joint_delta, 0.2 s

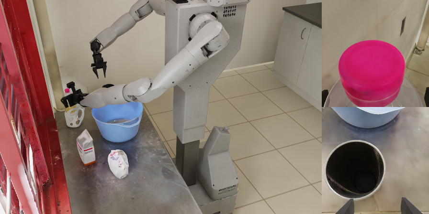R joints -31 -78 60 87 -30 13 62, 461 -428 228, 1 67 -75, 100 -1 0, 44. L joints 53 0 -86 -43 56 -6 12, 702 -291 196, 46 -83 -31, -88 -48 0, 89. Torso joints -148. Base. Head 0 61. Camera 753 1529 1307, -28 -77 -56, -94 34 0

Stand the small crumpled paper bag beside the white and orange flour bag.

R500500500500500500500501 L500500500500501505500501 B500500500
